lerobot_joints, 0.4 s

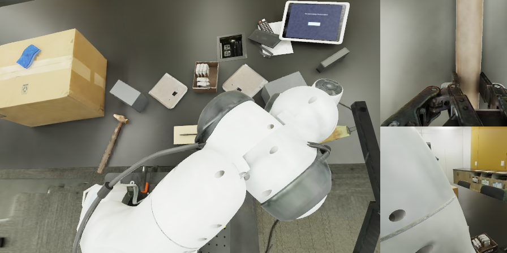R joints -49 61 -1 -95 -17 151 -50, 371 -492 20, -17 -5 -98, -26 97 0, 30. Camera 147 -203 954, 28 20 -94, 3 -98 -20
{"j1.pos": -49.3, "j2.pos": 60.6, "j3.pos": -1.5, "j4.pos": -94.7, "j5.pos": -16.6, "j6.pos": 151.2, "j7.pos": -50.5, "grip.pos": 34}

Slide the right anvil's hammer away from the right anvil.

{"j1.pos": -49.3, "j2.pos": 60.6, "j3.pos": -1.4, "j4.pos": -94.6, "j5.pos": -16.6, "j6.pos": 150.5, "j7.pos": -50.3, "grip.pos": 0}
